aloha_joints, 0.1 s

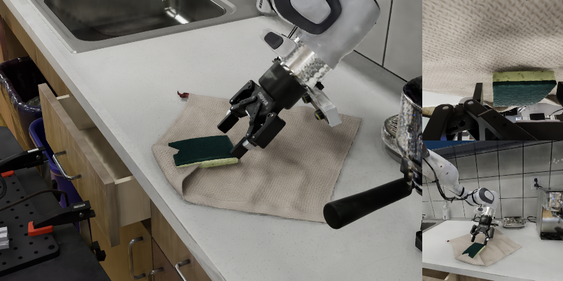R joints 16 56 -42 -86 27 83 160, 477 -137 214, -67 19 -72, -29 -96 0, 85. Camera -75 -1007 858, 43 73 -53, 86 -51 0
[0.282, 0.973, -0.740, -1.500, 0.469, 1.451, 2.790, 0.96]

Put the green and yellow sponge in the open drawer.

[0.293, 0.967, -0.747, -1.531, 0.471, 1.485, 2.763, 0.50]
